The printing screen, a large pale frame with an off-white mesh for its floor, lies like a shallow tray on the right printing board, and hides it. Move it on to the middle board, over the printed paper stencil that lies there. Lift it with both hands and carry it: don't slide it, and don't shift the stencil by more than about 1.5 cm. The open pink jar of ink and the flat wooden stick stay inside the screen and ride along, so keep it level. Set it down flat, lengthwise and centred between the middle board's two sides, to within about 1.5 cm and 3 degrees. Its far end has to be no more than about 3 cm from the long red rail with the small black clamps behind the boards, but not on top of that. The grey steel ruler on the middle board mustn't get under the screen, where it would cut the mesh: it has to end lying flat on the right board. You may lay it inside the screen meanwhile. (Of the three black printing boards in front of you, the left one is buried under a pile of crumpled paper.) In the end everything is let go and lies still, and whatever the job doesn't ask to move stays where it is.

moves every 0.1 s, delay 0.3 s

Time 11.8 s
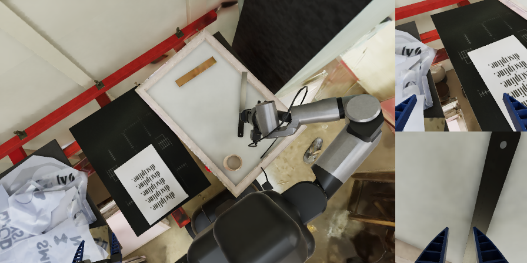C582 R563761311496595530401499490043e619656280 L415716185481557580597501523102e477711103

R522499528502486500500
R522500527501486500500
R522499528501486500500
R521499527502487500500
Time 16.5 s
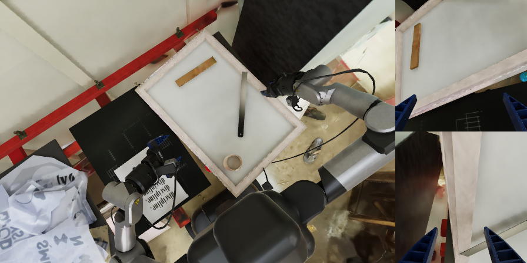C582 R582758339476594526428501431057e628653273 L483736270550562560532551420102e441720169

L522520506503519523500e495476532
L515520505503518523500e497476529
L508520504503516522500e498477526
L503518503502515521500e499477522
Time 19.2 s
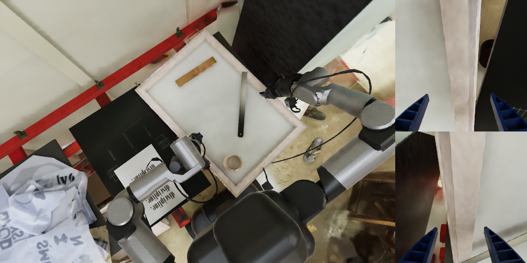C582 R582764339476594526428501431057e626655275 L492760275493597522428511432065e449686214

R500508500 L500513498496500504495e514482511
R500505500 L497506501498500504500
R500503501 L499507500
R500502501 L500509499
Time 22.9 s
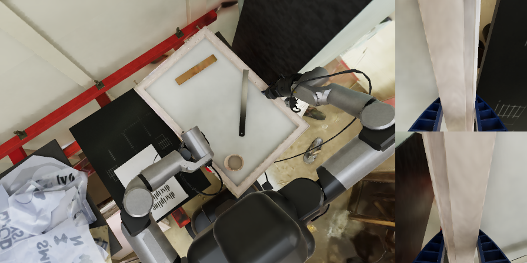C582 R581762339477594525428500431033e627655274 L492762275486598515427500431033e458671221

R491499491500501500490 L489500493e492490494
R489499490 L487500492500501500490e490489493
R489498491 L487498493
R489498491 L487499493
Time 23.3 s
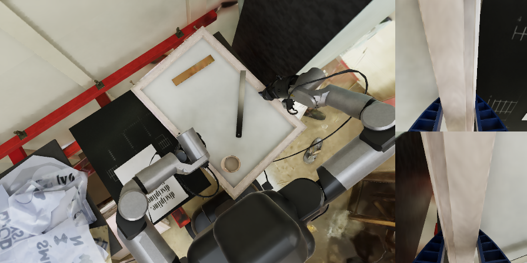C582 R577761336476594526427501432033e627654274 L488761273486598515427500432033e455669219

R493499493 L491500495
R493500493 L491501494
R491501491 L489502493
R489501490499501499490 L486502492
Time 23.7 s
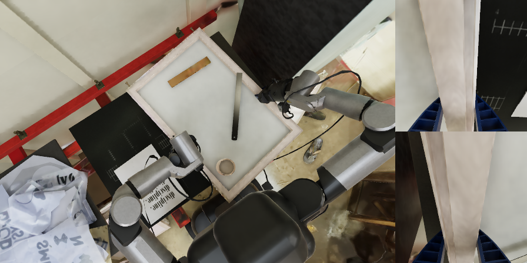C582 R573760334476594526427500432033e627654274 L483760271486598515427500432033e451667216

R488502490 L486502492500501500490
R488502490 L486502492
R489502490 L487502492
R490501490 L488502492
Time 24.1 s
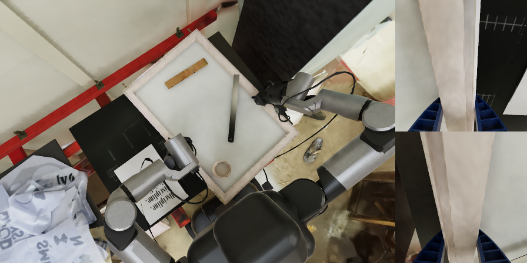C582 R568760331477594526426500433033e626654274 L478760269485598516426500433033e447666213

R492501491 L490502493
R491502491 L489503493
R489502490499500500490 L487503492499500499490
R488502490 L486502492
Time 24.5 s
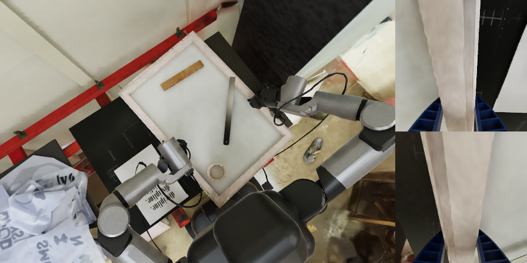C582 R564760328477594526426500433033e625654275 L473760266486598516425500433033e444665209

R488502490500500499490 L486502492499500500490
R489502490 L487502492
R489502489 L487503491500500500490
R489502490499500499490 L486503492
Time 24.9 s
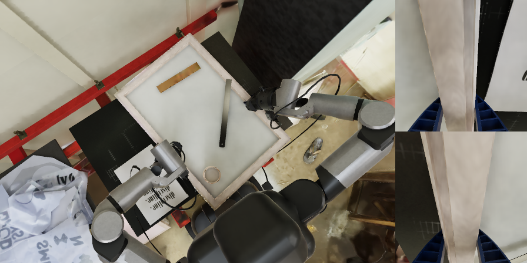C582 R559760325476593527425500434033e624655276 L468760264486598516425500434033e440665205

R490502490 L488502493
R490502491 L488502493500500499490
R490502490 L487502492
R489502490500501499490 L486502492500500500490
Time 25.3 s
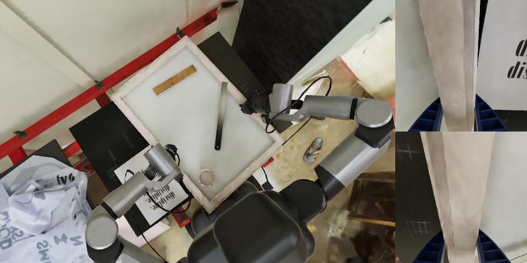C582 R554760321477594526425500434033e622656278 L463760261486598516425500434033e437664201

R490502490 L487502493
R490502490 L487502493499501500490
R490502490 L487502492
R489502490e496509505 L487502492
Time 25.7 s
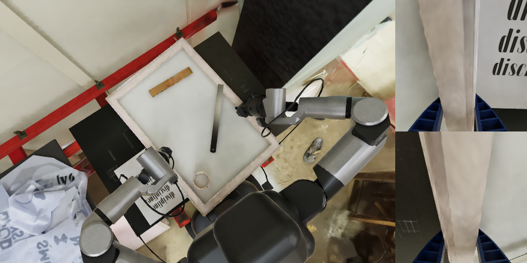C582 R550760318477594527424500435033e620657280 L457760258486598516424500435033e434664197

R490502491e496509504 L488502493
R491503490 L489503493
R491503489499500499490 L488503492
R489502489 L487502492
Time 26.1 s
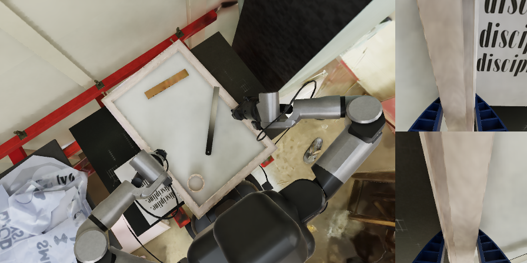C582 R545760315477593527424500435033e618659282 L452760256486598516423500436033e432663193

R488502489 L486502492500500499490
R489502489500501500490 L486502492
R489502490 L487502492
R490502490 L487502492
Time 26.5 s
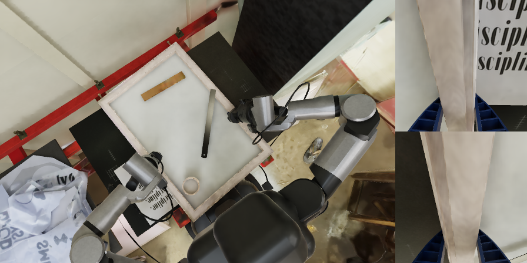C582 R540760312478594527423500436033e615662284 L447760253486598516423500437033e430663189

R491501491 L489502493
R491502491 L488502493500500500490
R490502490 L487502493e495505488
R489502490 L486502493e495505487
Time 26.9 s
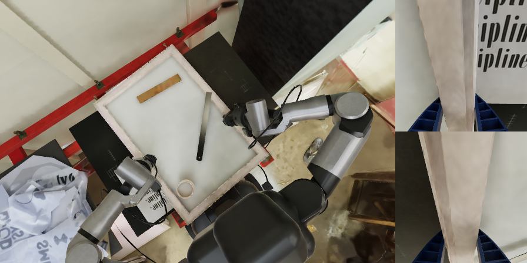C582 R535760308477593527423500437033e612664286 L442760251487598516422500437033e428663185

R489501491500500499490 L486502493
R488500491 L486501493
R488501491 L486501493500500500490
R489501490500500499490 L486502493
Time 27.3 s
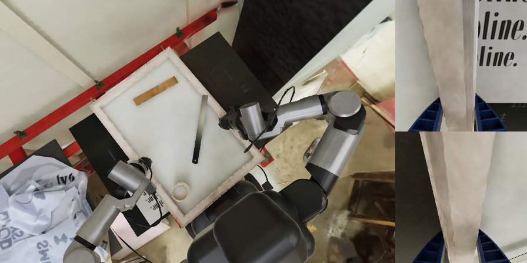C582 R531761305477594527422499437033e608666288 L437760248487598516422500438033e427663181

R490501491 L488502494
R490501492e490511504 L488502494
R489501491500500499490e489511504 L487502494
R488502490 L486502493500500499490
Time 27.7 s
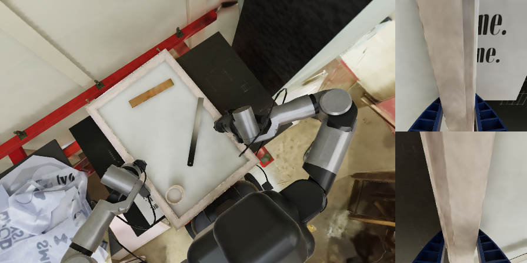C582 R526761302478594527422500438033e603668290 L432760246487598516421499438033e426663177

R488502490 L486502493
R488500491500500500490 L486501494
R489500491 L486501494
R488501491500501499490 L486501494501500500490
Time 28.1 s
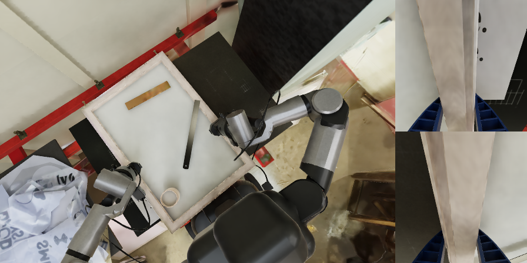C582 R521761298479594527421500438033e598671292 L427760243487598516421500439033e425663173

R489501492 L487502494
R490501492 L488501495
R490501492 L488501494
R489500491 L486501494
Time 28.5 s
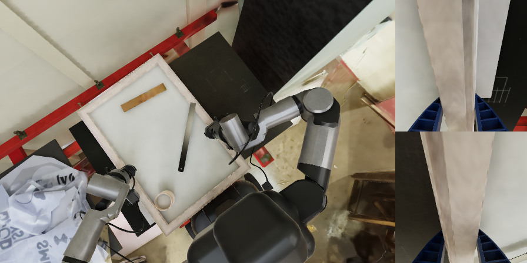C582 R516761295479594527421500439033e592673293 L421760240487598516420500440033e424663170

R488500491 L486502494
R488501491501500500490e481496501 L486502494500500500490
R488501491e480494501 L486501494
R488500492 L486501494
